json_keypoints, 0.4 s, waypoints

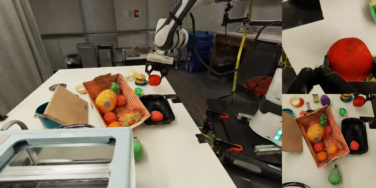R 516 -276 72, 15 -3 -99, 99 7 15, 69. Camera 391 572 434, 22 -85 -48, -97 -24 -2
{"arm": {"points": [497.2, -271.5, 190.8, 471.8, -279.0, 65.6, 559.6, -272.4, 79.1]}}

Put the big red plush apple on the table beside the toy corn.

{"arm": {"points": [505.9, -276.6, 168.7, 500.9, -283.6, 46.4, 549.9, -279.5, 54.3]}}
